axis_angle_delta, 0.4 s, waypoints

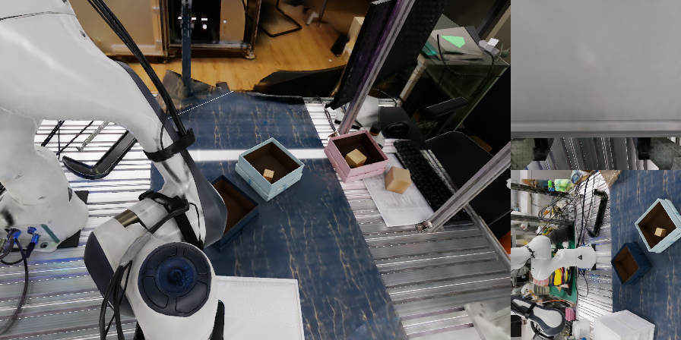R 308 -385 144, 1 1 -100, -14 -99 -1, 60. Camera 317 -508 773, 22 63 -74, 97 -17 15

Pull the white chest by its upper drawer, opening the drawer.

position: -4.9 1.0 -0.5; rotation: -0.28 0.10 -0.95 1.8; gripper: 1.9
